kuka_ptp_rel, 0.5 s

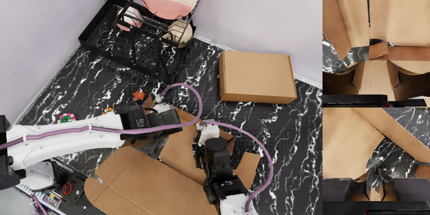R joints 35 95 43 4 0 -1, 311 -85 20, 55 39 -74, 59 -81 1, 15. L joints -45 100 77 -60 -7 -43, 224 80 86, 16 0 -99, -2 -100 -1, 57. Camera 146 -20 750, 31 17 -94, 45 -89 -1

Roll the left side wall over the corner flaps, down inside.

R: PTP_REL {A1 0.09, A2 0.01, A3 0.01, A4 0.00, A5 0.06, A6 0.07}
R: GRIP(15.7)
L: PTP_REL {A1 0.34, A2 1.74, A3 -4.10, A4 5.85, A5 0.03, A6 0.34}
L: GRIP(55.6)
